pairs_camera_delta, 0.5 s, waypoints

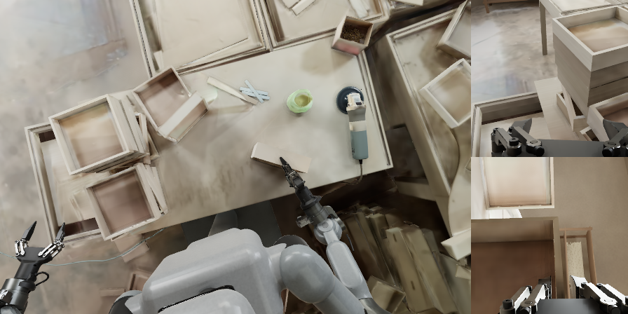R 164 10 1016, -55 -84 3, 1 -4 -100, 25. L -582 209 887, 4 -80 60, 100 5 0, 89. Camera 1215, 0 -3 -100

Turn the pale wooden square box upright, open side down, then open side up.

R: position x=+1 y=+3 z=-6 rotation rx=-31.8 ry=-9.7 rz=+0.1 grip=+60
